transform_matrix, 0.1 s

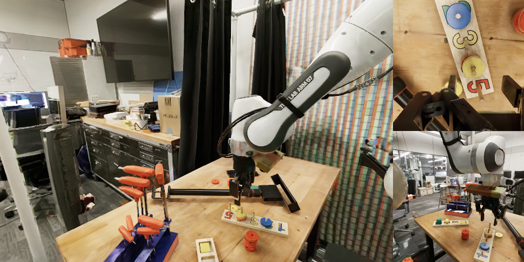R 439 -56 90, 0 0 -100, -9 100 0, 56. Camera 135 456 475, 69 -68 -24, -71 -70 -3
matrix: -0.996 -0.093 -0.001 0.439 -0.093 0.996 0.000 -0.056 0.001 0.000 -1.000 0.090; gripper: 0.056

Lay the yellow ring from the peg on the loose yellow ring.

matrix: -1.000 -0.010 0.000 0.439 -0.010 1.000 0.001 -0.058 0.000 0.001 -1.000 0.085; gripper: 0.055
